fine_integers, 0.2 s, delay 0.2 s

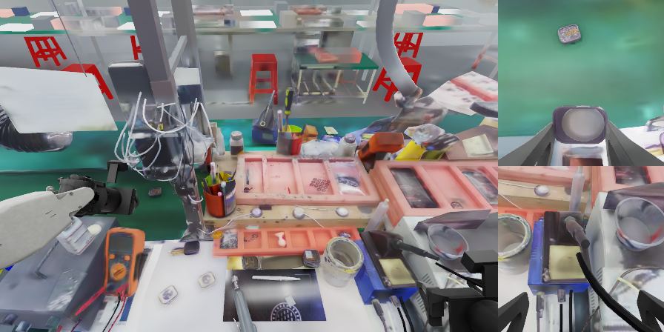R 359 -318 221, 79 -8 -61, 0 -99 14, 89. L 603 405 165, 58 -3 -82, -7 -100 -1, 42. Base. Camera 158 60 709, 74 1 -67, 1 -100 0
35889,-31832,22091,27092,960,13217,8906,60261,40458,16461,29843,-1051,9474,4190,0,0,0

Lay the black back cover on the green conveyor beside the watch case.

35902,-31859,22113,27080,954,13226,8906,64381,41076,14300,29980,-1386,8738,3339,-2,1,-4
